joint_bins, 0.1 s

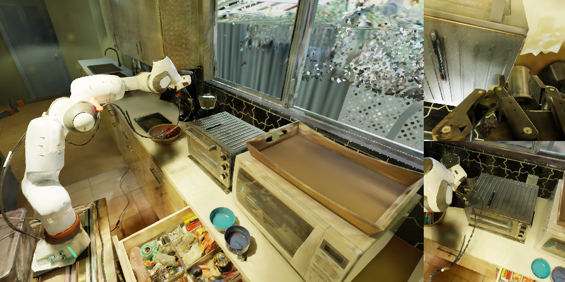R joints 24 19 -2 -76 -7 123 5, 726 271 336, 45 7 -89, -30 95 -8, 40. Camera 301 -810 822, 40 76 -52, 89 -46 0

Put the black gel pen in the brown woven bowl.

121 136 127 142 132 118 126 116
